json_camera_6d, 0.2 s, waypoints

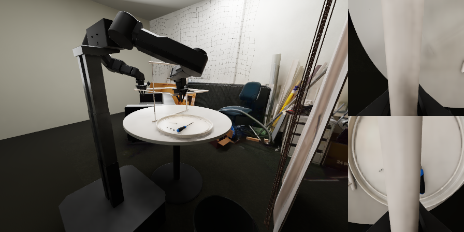R 51 -117 999, 6 92 38, 74 22 -63, 20. L -306 -211 1293, 5 93 38, 75 21 -63, 24. Camera 409, 0 -95 -31
{"right": {"position": [0.051, -0.117, 0.999], "rotation": [0.668, -0.320, 0.672, 0.742, 0.216, -0.635], "gripper": 0.020}, "left": {"position": [-0.306, -0.211, 1.293], "rotation": [0.658, -0.316, 0.684, 0.751, 0.209, -0.626], "gripper": 0.024}}

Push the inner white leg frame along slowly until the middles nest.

{"right": {"position": [0.045, -0.099, 0.988], "rotation": [0.669, -0.270, 0.692, 0.742, 0.187, -0.644], "gripper": 0.020}, "left": {"position": [-0.320, -0.183, 1.294], "rotation": [0.650, -0.257, 0.715, 0.760, 0.233, -0.607], "gripper": 0.024}}
